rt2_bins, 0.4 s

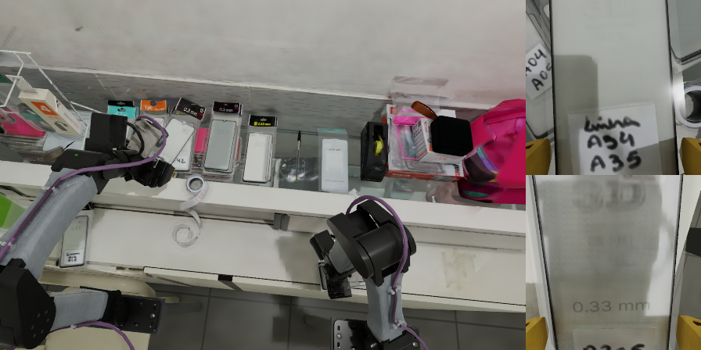R 153 -253 -164, 0 -21 -98, -98 -19 4, 74. L 352 263 118, 44 -21 -87, -42 -91 1, 74. Camera 54 -26 879, 36 2 -93, 10 -99 1

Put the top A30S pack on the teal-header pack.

0 128 128 119 128 128 128 72 128 128 128 128 128 128 68
